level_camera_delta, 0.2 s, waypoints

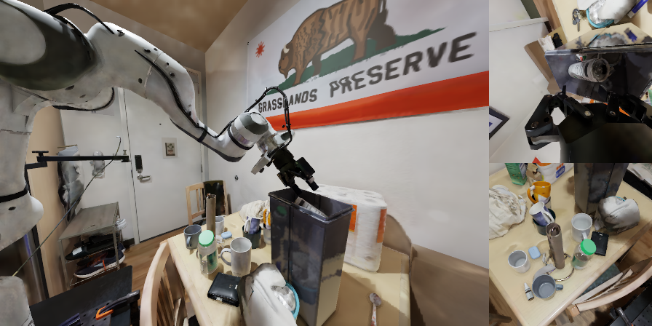R 208 150 439, 57 77 -28, -24 48 84, 78. Camera 530, 0 12 99, 100 0 0

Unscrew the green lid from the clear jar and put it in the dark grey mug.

R500500500499500501501
